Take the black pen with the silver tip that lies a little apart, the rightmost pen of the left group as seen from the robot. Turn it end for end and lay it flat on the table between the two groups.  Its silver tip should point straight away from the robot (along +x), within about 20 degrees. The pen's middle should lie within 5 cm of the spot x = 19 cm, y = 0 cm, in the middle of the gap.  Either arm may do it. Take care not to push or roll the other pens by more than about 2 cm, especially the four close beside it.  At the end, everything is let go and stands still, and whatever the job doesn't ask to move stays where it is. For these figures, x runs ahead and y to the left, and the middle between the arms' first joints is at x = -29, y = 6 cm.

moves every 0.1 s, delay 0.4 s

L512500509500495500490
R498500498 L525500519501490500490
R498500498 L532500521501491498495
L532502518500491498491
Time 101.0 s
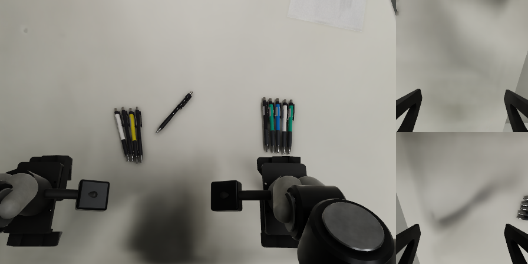C571 R529631261501600498502502600089e583543211 L436632261500600496501496400089e383543211

L530503521500489498491e521522532
L532502522501490498495e523520531
L531502522501491498491
L532501527502490498491
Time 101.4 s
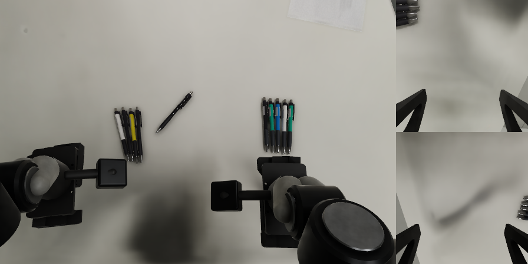C571 R529631261501600498502502600089e583543211 L443632268499600497515497401077e387550220

L529505522500491498500
L530508520499491497493
L528508525501490497493
L527507524501491497500
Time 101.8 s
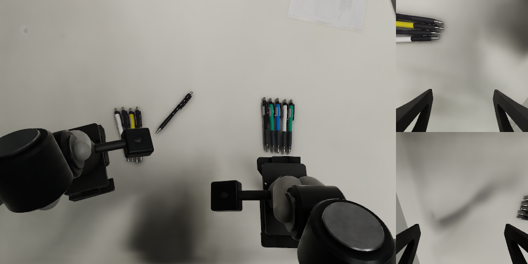C571 R529631261501600498502502600089e583543211 L453632278500600499531499405063e396558231

L526509523501491497500
L525509527502490497500
L525510524501491497500
L525513522501492496500
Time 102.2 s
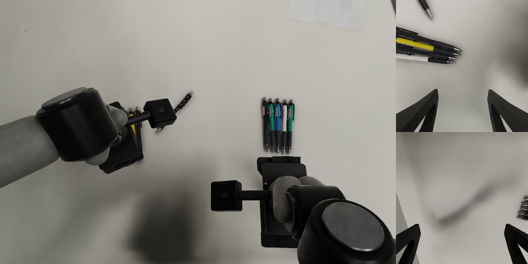C571 R529631261501600498502502600089e583543211 L462635288502600500544500410053e406567240

L524514523502492496500
L521514522502492497500
L515509514501495498500
L514507512502497497500e513498505
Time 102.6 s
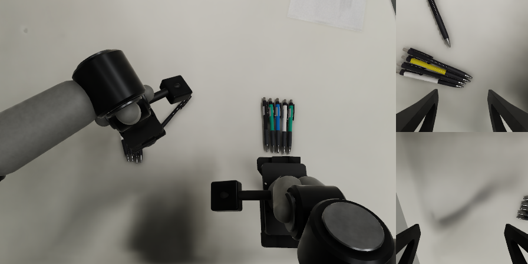C571 R529631261501600498502502600089e583543211 L470639299504600503556501417053e417572245

L511508514503496497500e512496505
L509507513502496498500
L511504510502498498500
L511503508502498498500
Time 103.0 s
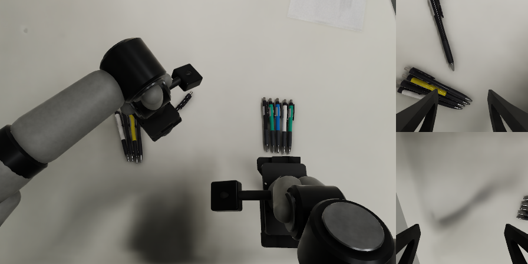C571 R529631261501600498502502600089e583543211 L476644306506600505564500423053e426576247

L508503509502498498500
L506504507e506493503
L505504504500499498500e505491503
L505501505
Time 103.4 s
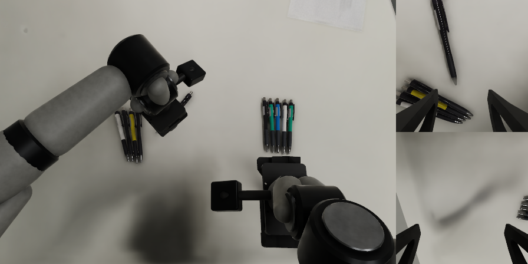C571 R529631261501600498502502600089e583543211 L479647309507599507568501426053e430575249

L507500506502499499500
L507501505
L506501504501499498500e504494502
L503501502e502494502
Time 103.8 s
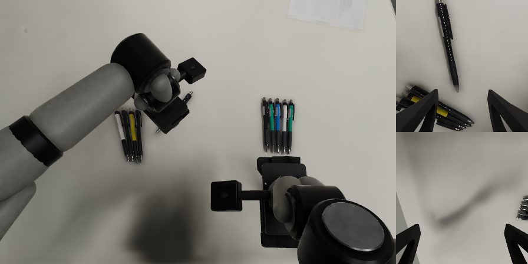C571 R529631261501600498502502600089e583543211 L479649312508599508569501428053e432574250

L501499502
L502498502
L503500501
L503500500
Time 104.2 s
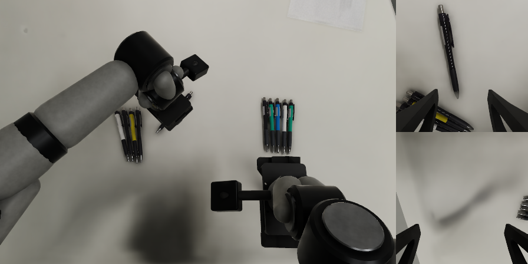C571 R529631261501600498501502600089e583543211 L481649313509599509570501429053e434573250

hold
hold
hold
L500511506501496499487
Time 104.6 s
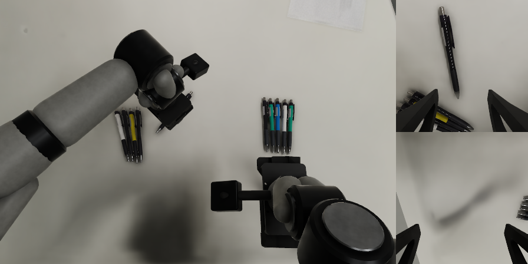C571 R529631261501600498501502600089e583543211 L481649314509599510570501429053e434572250

L498523511503492497487
L497531511503490497481
L497532510503491497488
L500524506502495499494
L502517501
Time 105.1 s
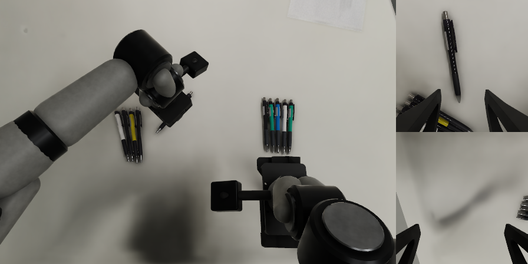C571 R529631261501600498501502600089e583543211 L481651316510599512573501431043e435573250

L503510500500500500490
L502506500500500499490
L501504499500500499494
L500504499
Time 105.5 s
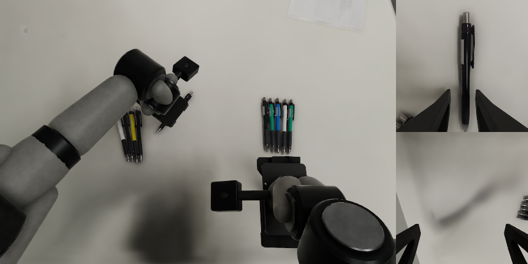C571 R529631261501600498501502600089e583543211 L480662319511598517580501439027e438578249

L500503500499501500483
L500501500500501500483
L499501500500500501492
L500500500500500500492
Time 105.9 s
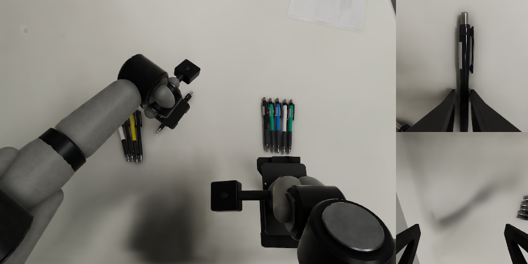C571 R529631261501600498501502600089e583543211 L480664319512598517580501440016e440579249

L499501500500500500492
L499494499
L500486499
L503479496500507501492
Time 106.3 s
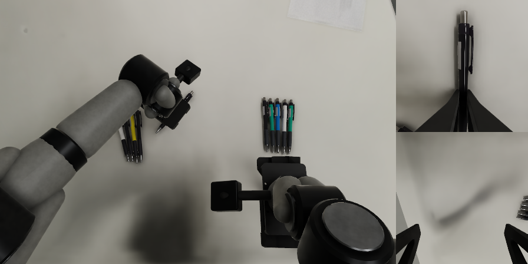C571 R529631261501600498501502600089e583543211 L481664319512598517579501439008e440579249

L505476493500514501492
L503482496500510500492
L498492501
L497500499
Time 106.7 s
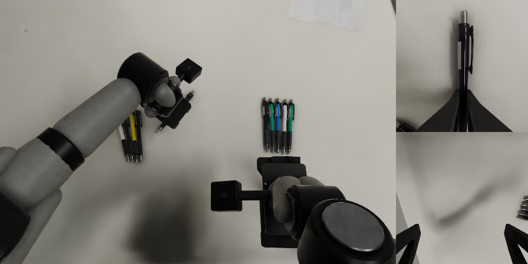C571 R529631261501600498501502600089e583543211 L481662318513598517578501438008e438578249

L498501498
L499501498
L498501498
L500501498
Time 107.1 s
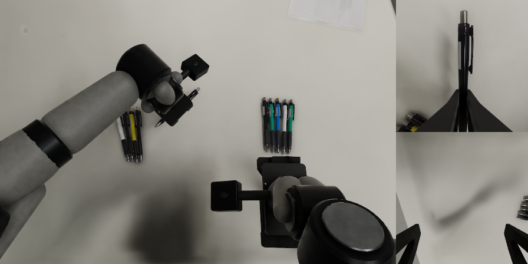C571 R529631261501600498501502600089e583543211 L483655318514598517571503429008e435575250

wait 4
L509496490499507500492
L518493480498515501492
L522491476498519501492
L520487482500518500492
L509490493501511500492
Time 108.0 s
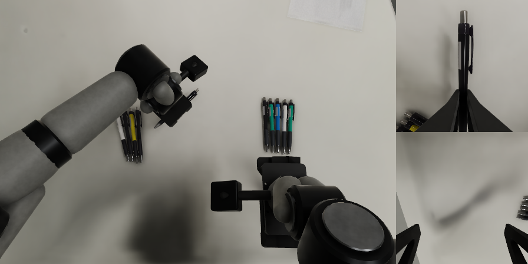C571 R529631261501600498501502600089e583543211 L483656317514598515570501429008e435575250

L500495502505524502492
L497497506509542504492
L496495506511549505492
L498491509512548503492
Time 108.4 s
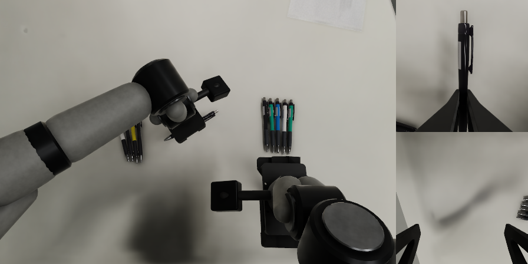C571 R529631261501600498501502600089e583543211 L491654306517598506552496415008e434570250

L498493507511549503492
L497496504510549505492
L497497504510549505492
L496497505510549504492
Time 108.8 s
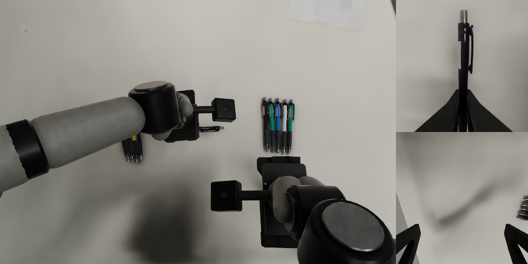C571 R529631261501600498501502600089e583543211 L491654306517598507497507400008e431561250

L496498504509548505492
L499499503510549505492
L511503496506537501492e514507503
L516507490500522499492e512512503
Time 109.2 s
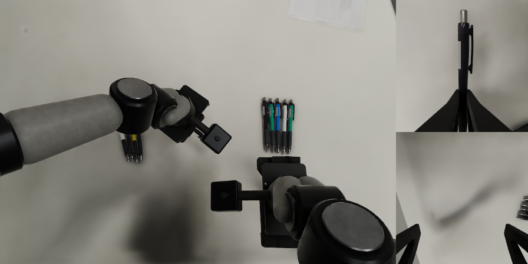C571 R529631261501600498501502600089e583543211 L492653307518598507432518429008e430555250

L514509491498512498492
L509509494499510499492
L508508496500509499492
L508507497500509498492
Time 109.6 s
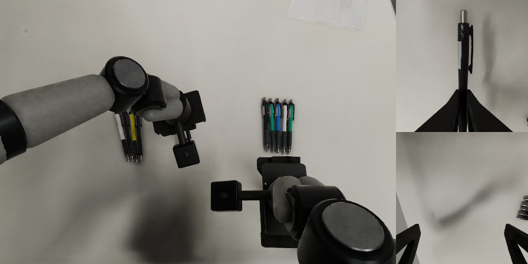C571 R529631261501600498501502600089e583543211 L491654307516598506404517479008e434555250

L508506496500508498492
L506505497500506499492
L506504498500505499492
L505503499500503499492
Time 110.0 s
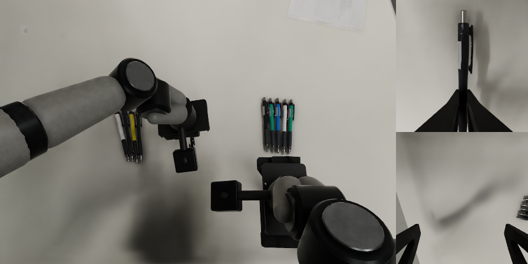C571 R529631261501600498501502600089e583543211 L493658304517598503402517492008e438559251

L504503499
L503504499
L503503500
L503502500
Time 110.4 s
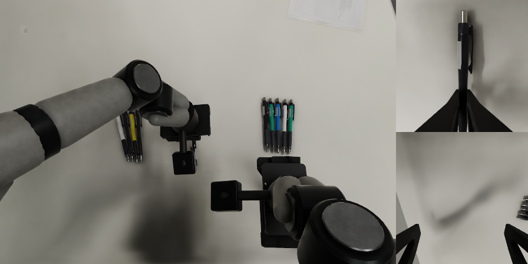C571 R529631261501600498501502600089e583543211 L494660304518598501402518498008e441561251

L502501499
L502501498
L502501499
L502501499
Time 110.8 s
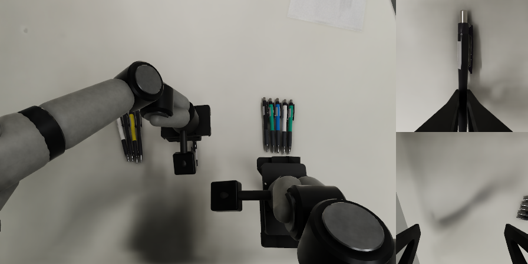C571 R529631261501600498501502600089e583543211 L494661304518598501402518498008e442562251

L501501498
hold
hold
hold
L500500500500500500514
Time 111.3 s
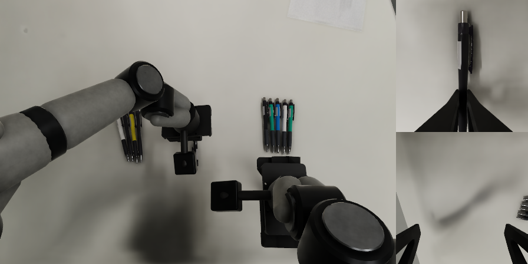C571 R529631261501600498501502600089e583543211 L495661304518598501402519499008e442562251

L500500500500500500512
L500500500500500500510
hold
L500499502
hold
L500486500500500500511
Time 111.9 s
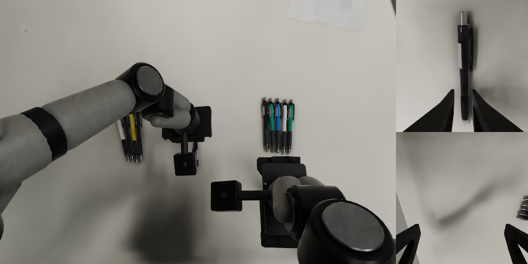C571 R529631261501600498501502600089e583543211 L495662303519598501402519499019e442562251

L501473500500500500511
L500455502500500500506
L495446505
L493465505
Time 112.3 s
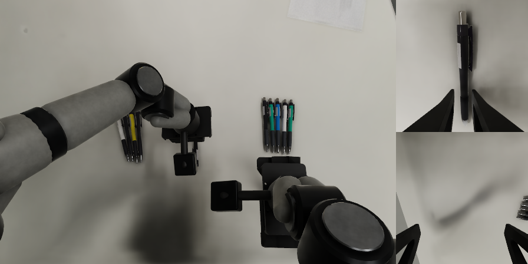C571 R529631261501600498501502600089e583543211 L495661303519598500402519499021e442561251

L494488504
L496503498
L497503498
L498502498
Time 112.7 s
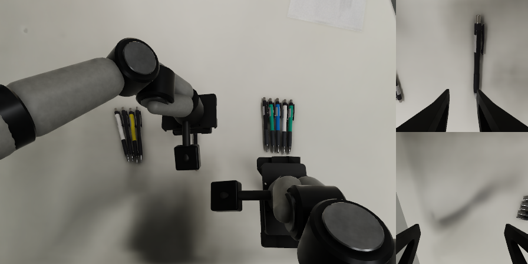C571 R529631261501600498501502600089e583543211 L497644303520598501402520500029e437552251

L498501499
hold
hold
hold
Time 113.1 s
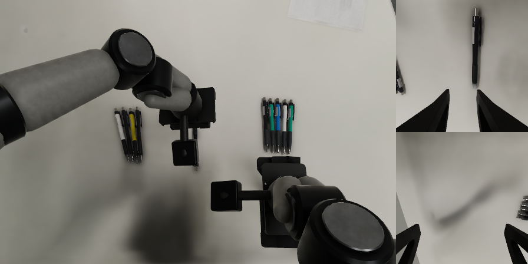C571 R529631261501600498501502600089e583543211 L496643304520598501402520500029e437550251

hold
hold
hold
hold
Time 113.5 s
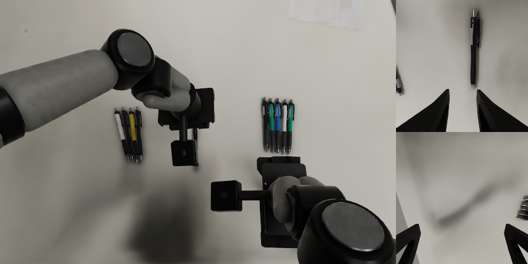C571 R529631261501600498501502600089e583543211 L495643304519598501402519500029e436550251

hold
hold
hold
hold
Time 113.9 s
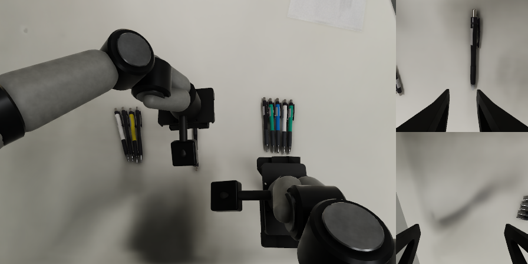C571 R529631261501600498501502600089e583543211 L495643304519598501402519500029e436550251

hold
hold
hold
hold
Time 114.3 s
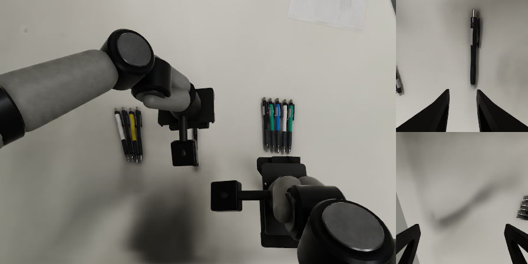C571 R529631261501600498501502600089e583543211 L495643304519598501402519499029e436550251

done
